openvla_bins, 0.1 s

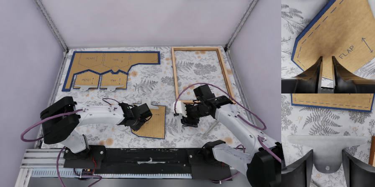R 215 131 808, -55 37 75, 1 -89 45, 51. L -2 165 861, 9 17 98, 71 -70 6, 15. Camera 855, -2 -49 -87

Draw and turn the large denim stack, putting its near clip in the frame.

128 128 128 128 128 127 29 128 126 125 128 128 128 47
